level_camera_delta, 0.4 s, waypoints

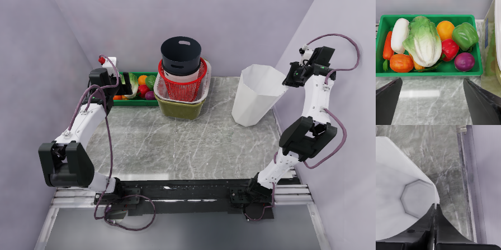R 474 585 596, 3 65 76, 99 9 -12, 2. L -310 609 583, -2 37 93, 100 0 2, 89. Camera 864, 2 86 51, 100 -2 0

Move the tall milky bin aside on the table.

R506501502501502498539 L500500500
